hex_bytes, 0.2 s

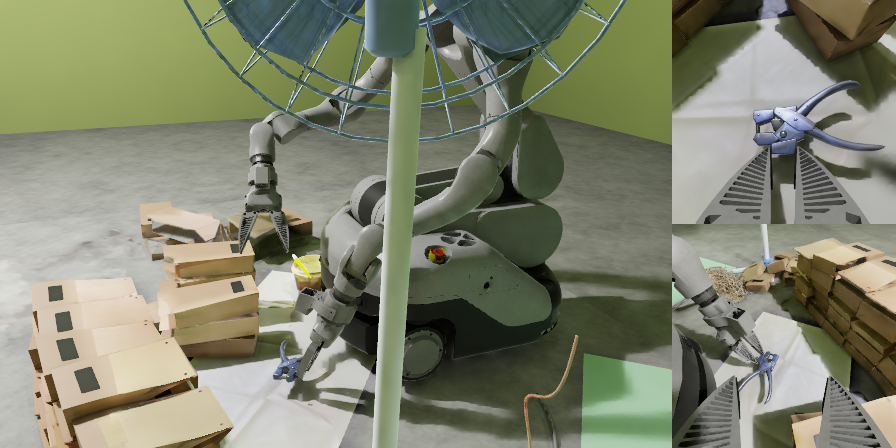R -191 610 1484, 6 74 -67, -99 -1 -10, 110. L -80 867 1311, -40 91 11, 37 5 93, 30. Camera 936, 0 34 94, 100 0 0

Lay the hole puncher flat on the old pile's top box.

7FC8087FF800800800109800800800800800800D5F
